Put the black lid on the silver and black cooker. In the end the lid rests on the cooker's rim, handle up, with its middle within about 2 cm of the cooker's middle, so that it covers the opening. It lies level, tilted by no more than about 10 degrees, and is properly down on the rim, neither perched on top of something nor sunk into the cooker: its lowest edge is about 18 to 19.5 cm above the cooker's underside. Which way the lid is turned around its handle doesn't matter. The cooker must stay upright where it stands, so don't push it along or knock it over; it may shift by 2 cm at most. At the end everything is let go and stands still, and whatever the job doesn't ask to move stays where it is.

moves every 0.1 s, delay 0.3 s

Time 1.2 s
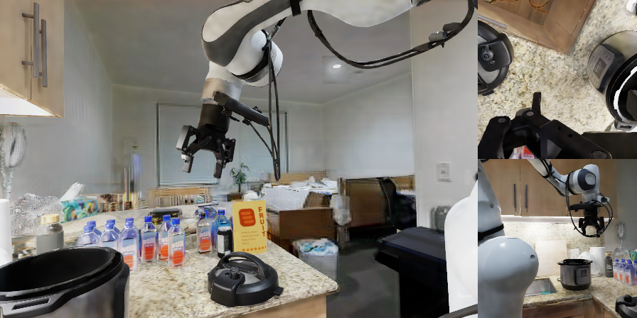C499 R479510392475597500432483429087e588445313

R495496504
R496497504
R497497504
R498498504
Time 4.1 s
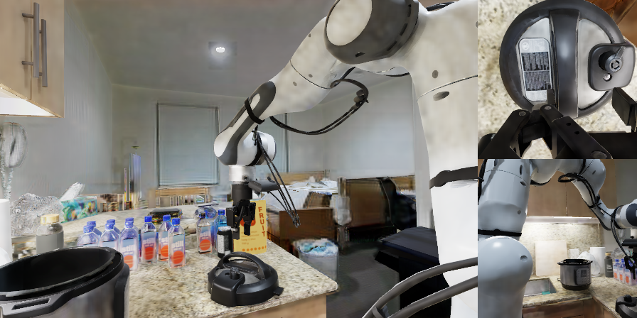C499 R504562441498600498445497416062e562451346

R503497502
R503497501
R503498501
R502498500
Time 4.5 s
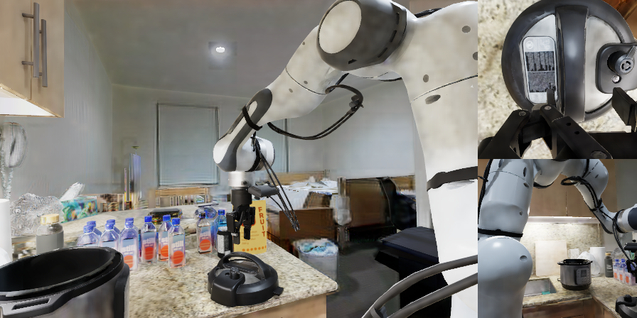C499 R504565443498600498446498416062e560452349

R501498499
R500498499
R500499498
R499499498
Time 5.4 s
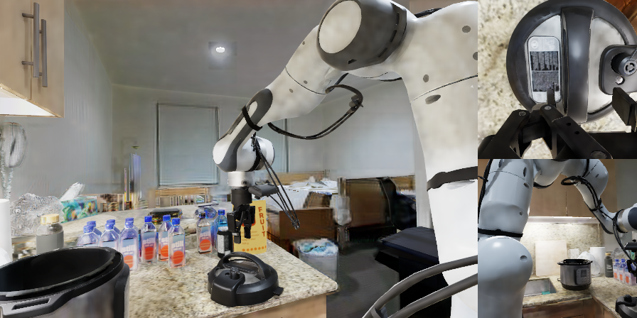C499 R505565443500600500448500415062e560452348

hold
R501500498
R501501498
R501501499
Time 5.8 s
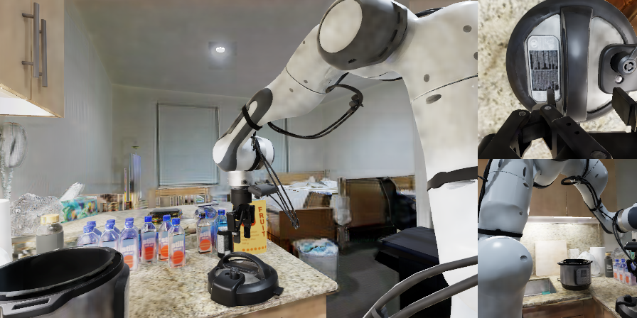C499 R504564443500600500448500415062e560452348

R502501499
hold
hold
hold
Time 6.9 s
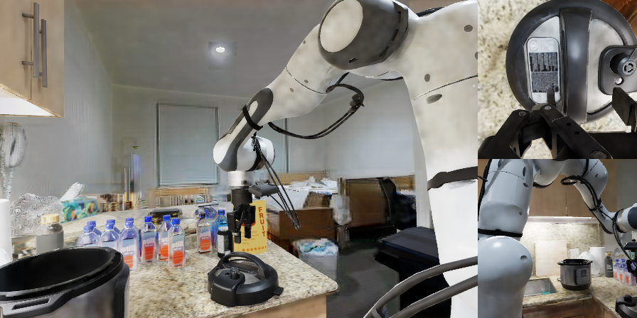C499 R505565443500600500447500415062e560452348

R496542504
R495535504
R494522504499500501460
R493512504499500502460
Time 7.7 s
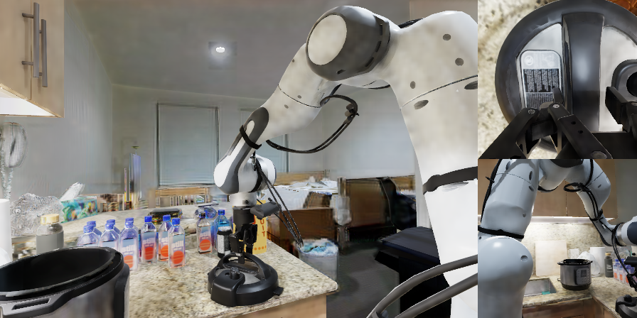C499 R507580442502600500447501415040e557455352

R493504503499500502470
R494504503499500502470
R495504503
R496504503
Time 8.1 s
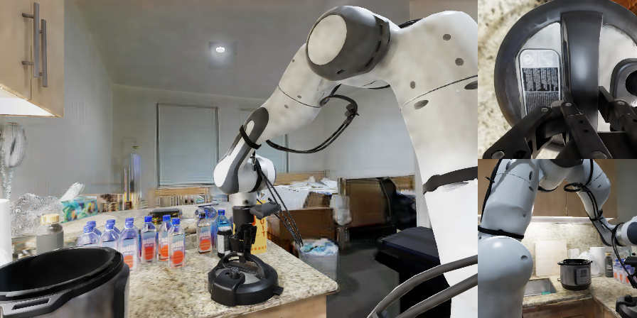C499 R506580442502600500447501415030e556455352

R497504502
R499504502
R500500500500500500490
R500500500
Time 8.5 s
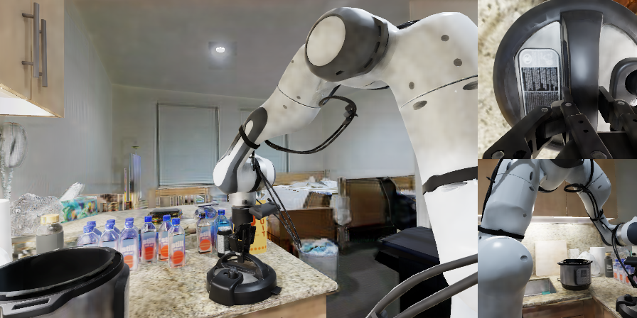C499 R505580443500600500446500416030e556455353

R501499499
hold
R501490499
R501480499
R501467499
R501454500
R502455500
R504459499
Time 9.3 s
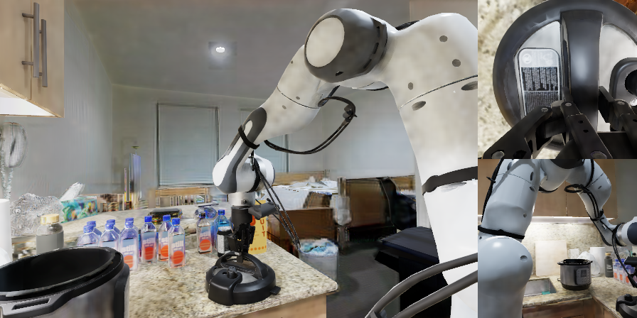C499 R504579443499600500446500416030e556455353

R506466497
R508472495
R508476496
R507482498
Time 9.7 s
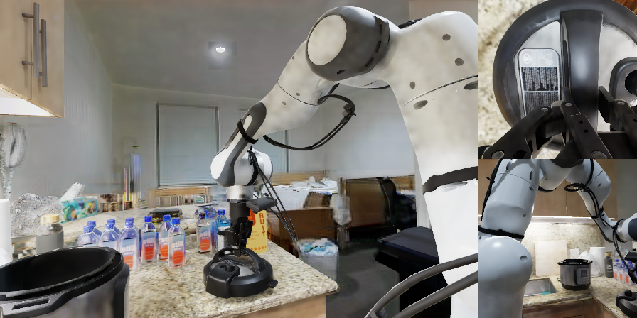C499 R503574444499600500447499415030e557454352

R506489499
R504497500
R502503499
R501506499
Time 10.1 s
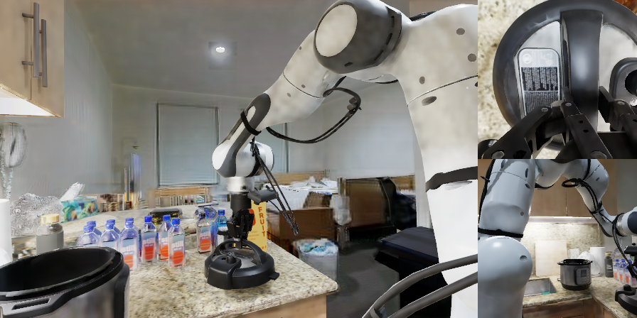C499 R504567443499600500447499415030e559453349

R500505500
R498503501
R497501503
R497501503
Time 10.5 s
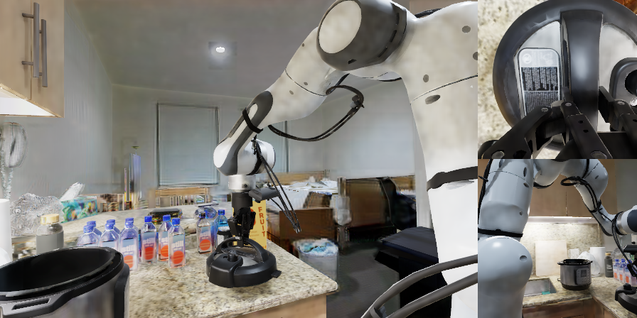C499 R505568442500600499446499416030e560452349

R497501503
R497487503
R497473503
R497451501
R497431498
R495419493
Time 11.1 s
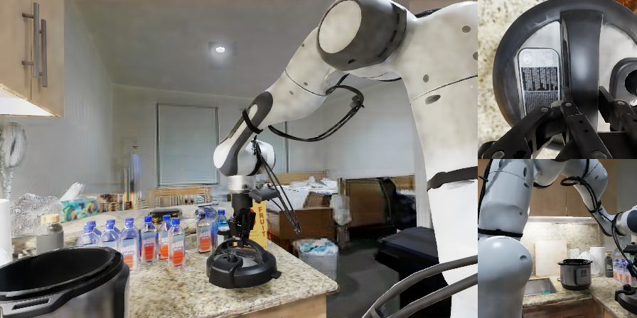C499 R505567442500600500446500416030e560452348

R492414489
R484419481
R476427475
R469445470
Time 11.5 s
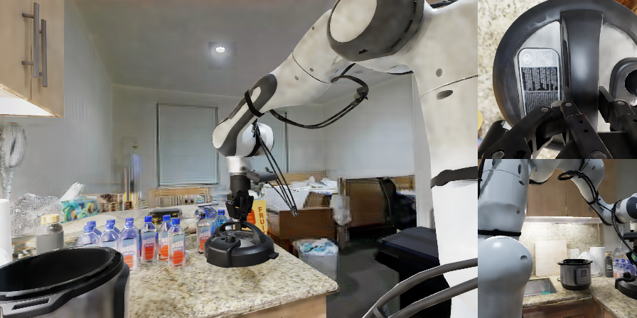C499 R503547443499600502446501416030e564450343

R465460468
R464472469
R475483478
R474487478
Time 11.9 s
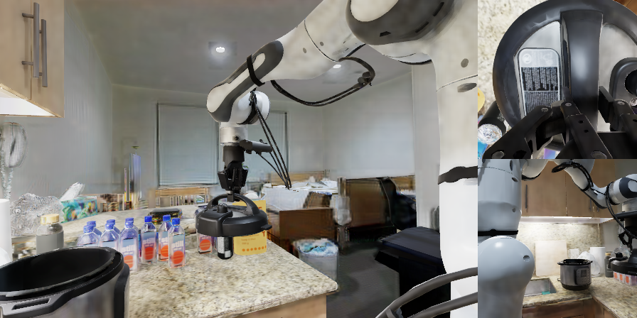C499 R495528435498600502446501416030e567448338

R473488477
R468488472
R473489477
R471491475
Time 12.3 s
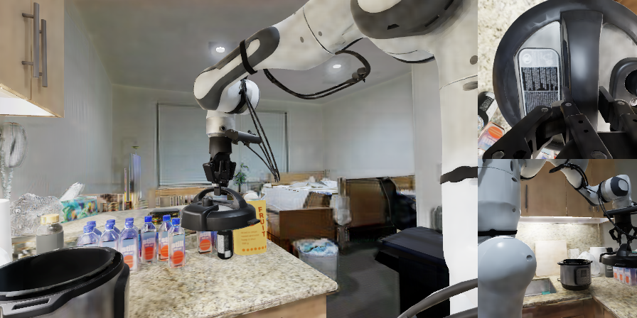C499 R487524428499600501446500416030e566448337

R470492475
R466493472
R472494478
R469496477
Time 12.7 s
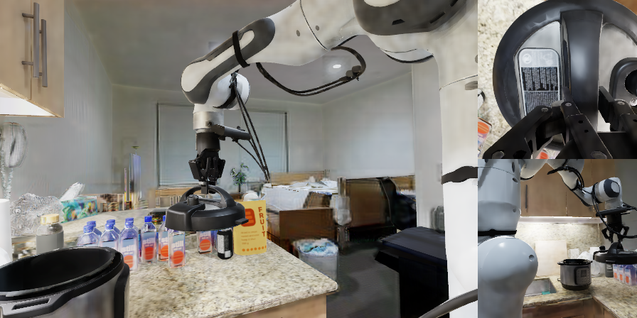C499 R478522421498600501446500416030e565448336

R467497477
R463498475
R469499480
R468499479
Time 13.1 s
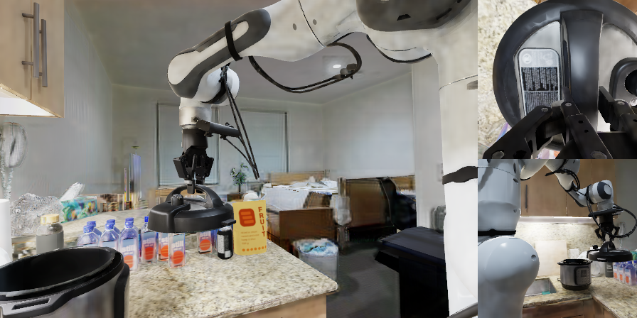C499 R470521413498600502446500416030e563448335

R466499478
R462499475
R469499480
R467499478
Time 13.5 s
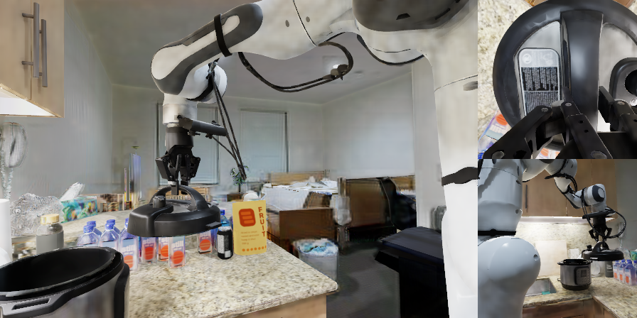C499 R461521406498600502446500416030e560448335

R466499477
R462499474
R468499480
R467500478
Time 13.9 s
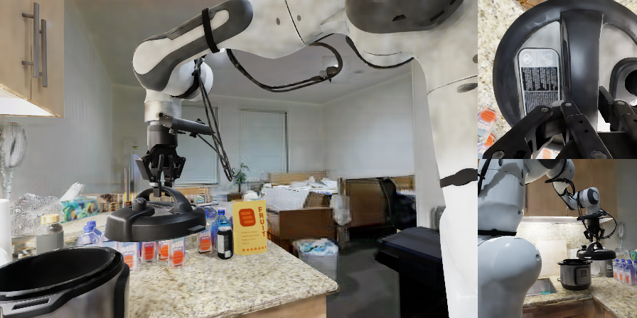C499 R453521398498600502446501416030e557450335

R465500477
R461499474
R468499480
R466500478
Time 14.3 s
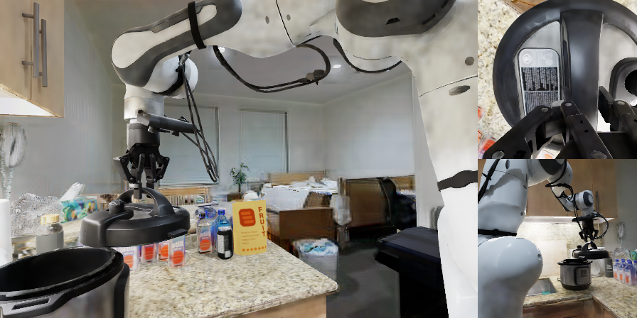C499 R444521391498600502446501416030e552451336

R465500477
R461500474
R468500479
R466502478
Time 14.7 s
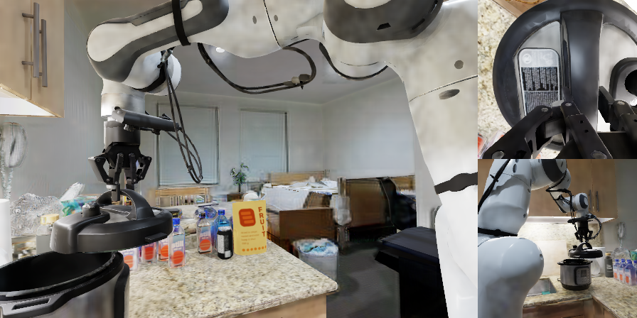C499 R435521384498600502446501416030e547453336

R466503479
R466504479
R472503483
R476506486
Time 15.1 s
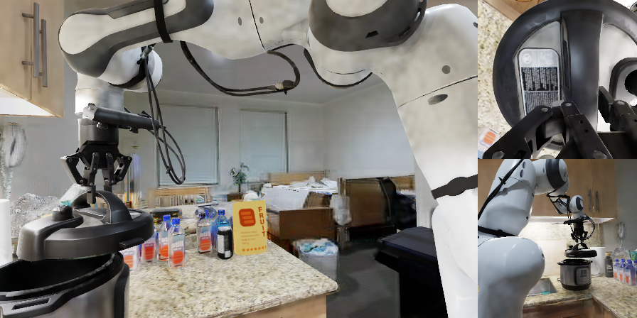C499 R426521376498600502446501416030e541456337

R480508489
R484508492
R486509492
R487509493
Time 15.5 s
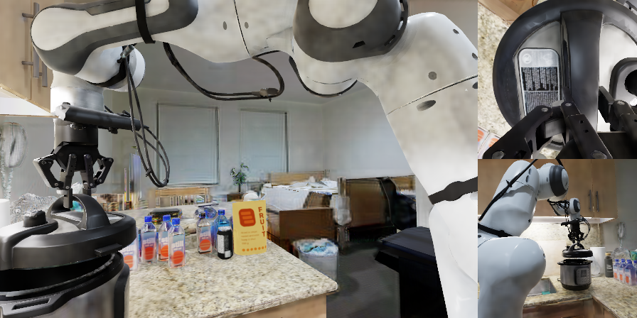C499 R419522371498600502446501416030e536460337

R489508493
R489508493
R491506495
R491506495
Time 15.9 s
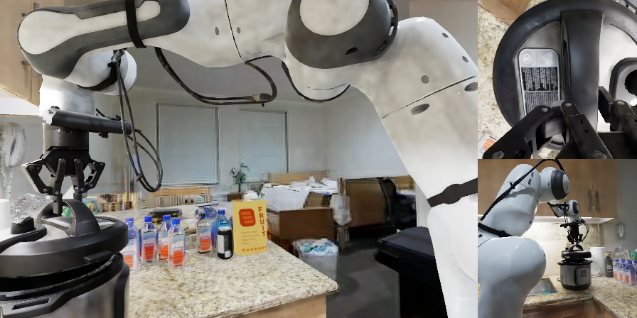C499 R417524370499600502446501416030e534461337

R491507496
R492507496
R493506497
R493504497
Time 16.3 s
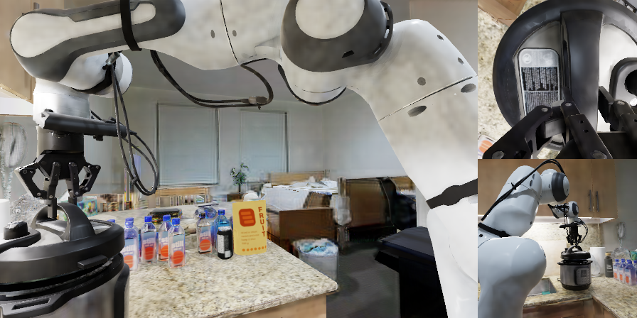C499 R415526368499600502446501416030e532462338

R493503498
R494502498
R494502498
R494502498
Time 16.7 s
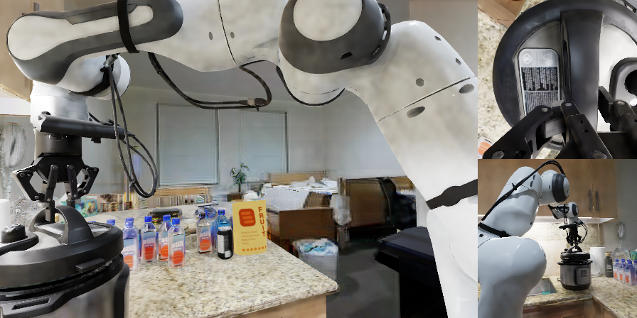C499 R415527368500600502446501416030e532463338

R495502499
R497502500
hold
R502500501
R502499501
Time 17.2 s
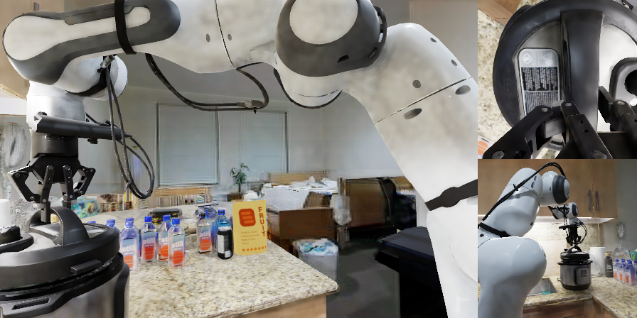C499 R413528367499600501446500416030e531464338

R502498500
R502499499
hold
hold
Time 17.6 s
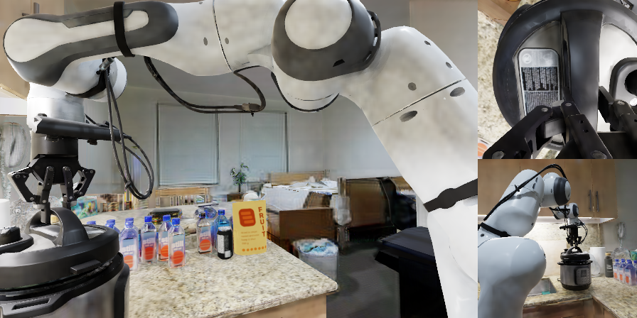C499 R413528368500600500446500416030e530465339

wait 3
R501504500
R501508500
R501511500
R500513501
R499512501
R498512502
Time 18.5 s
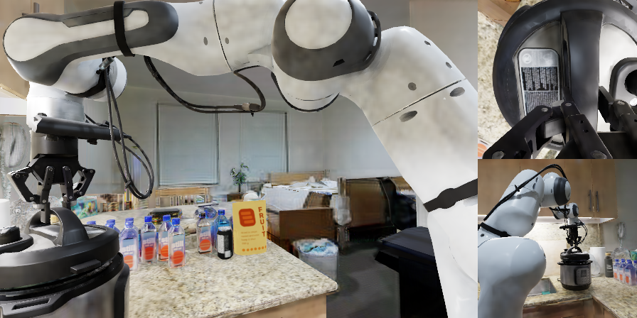C499 R413528367501600500446500416030e530465339

R497512502
R497513502
R497510502
R497507502
